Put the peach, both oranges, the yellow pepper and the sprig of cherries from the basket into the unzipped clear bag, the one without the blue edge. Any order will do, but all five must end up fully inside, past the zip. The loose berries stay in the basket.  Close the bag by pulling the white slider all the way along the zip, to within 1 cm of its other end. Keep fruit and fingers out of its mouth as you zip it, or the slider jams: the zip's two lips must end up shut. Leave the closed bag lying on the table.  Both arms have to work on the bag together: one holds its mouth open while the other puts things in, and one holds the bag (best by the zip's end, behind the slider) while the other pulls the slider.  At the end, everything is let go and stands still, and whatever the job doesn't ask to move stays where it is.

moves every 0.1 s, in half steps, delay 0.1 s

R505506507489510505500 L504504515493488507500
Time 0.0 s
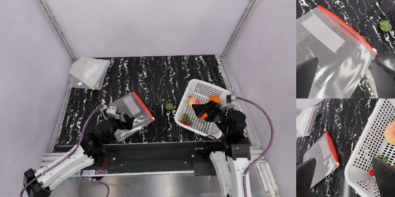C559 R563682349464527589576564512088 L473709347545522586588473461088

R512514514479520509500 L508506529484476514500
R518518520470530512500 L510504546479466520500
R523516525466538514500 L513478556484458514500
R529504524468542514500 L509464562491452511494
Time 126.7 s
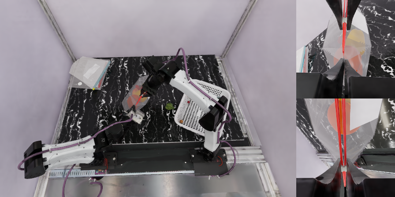C559 R494687366456588519576547456007 L486688351550502586574551456001

R554506585515502506494 L507510489505496509500
R552506585515502506494 L507510491507494511500
R552504583515502506494 L507510489505496511500
R552504583515502506494 L507512491505496511500
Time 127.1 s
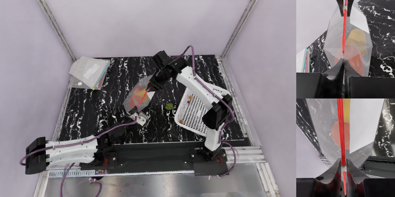C559 R500688375453586520575551457007 L488689350550502587572554457001

R554504583513502506494 L507512489505496511500
R554506581513502508494 L509514489505496511500
R552510581511502507494 L507516489504494513500
R550514581511500507494 L505520491504494513500
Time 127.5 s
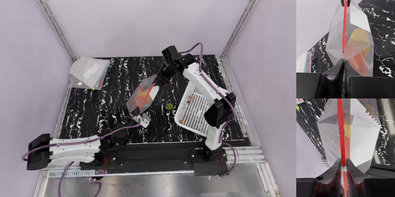C559 R509687385450583524572556458007 L491688349551500586571557458001

R545516576509500507494 L503522490502494512500
R531518562507500505494 L497524494502494512500
R525520556506500503494 L495524495501494512500
R520518551 L493522495501494512500
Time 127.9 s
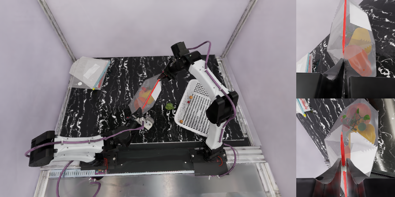C559 R515687392447580527569560460007 L493688348551500586569560459001

R522518549504500500494 L495522493501494512500
R522516547 L495522493501494510500
R521516541504500500494 L495522493501494510500
R517514538 L493520495501494510500
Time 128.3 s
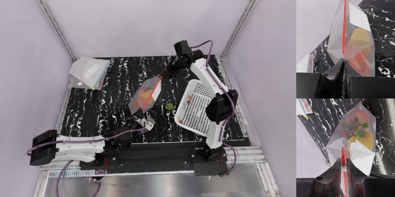C559 R517688396445579527569561461007 L494689348551500586568561460001

R515514538 L490518497499494510500
R515512538 L488518497499494508500
R515514538 L488518497499494508500
R514514532 L490518497499494508500
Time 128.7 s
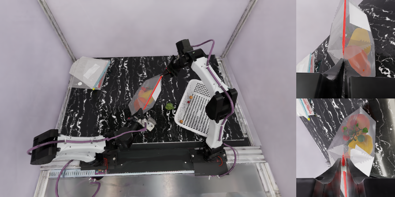C559 R518688399444578528568563462007 L494689347550500587568562461001

R513514524 L490518499499496508500
R512514520 L490518501499496506500
R512514518499504496494 L490516501499496506500
R512514518499504496494 L490516501499496506500
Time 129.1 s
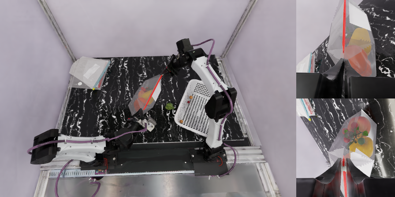C559 R518688400443578528568563462007 L494689347550500587568562461001

R512514518499504496494 L492516501499496506500
R512512518499504496494 L492516501499498506500
R514512516501506494494 L492516499499498506500
R514512516501506494494 L492516499499498506500
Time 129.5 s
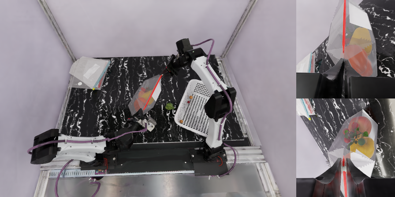C559 R518688400443578527568563462007 L494689347549500587568562461001

R514510516501506494494 L492516499499498506500
R514510516501506494494 L492516499499498506500
R534526500504506500494 L513530490501498512500
R554540485505506505494 L537544478504498517500
